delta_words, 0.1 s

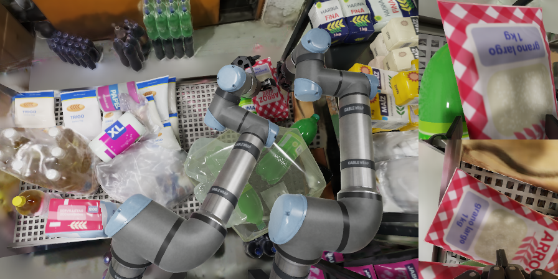R 276 940 515, -8 99 10, 31 12 -94, 0. L 193 933 479, 44 85 30, 87 -48 9, 88. Camera 1082, 0 96 29, 100 0 0

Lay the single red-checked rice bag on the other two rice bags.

R right 20 down 1 near 1 cw 3 L right 30 up 6 away 3 cw 4 close 1
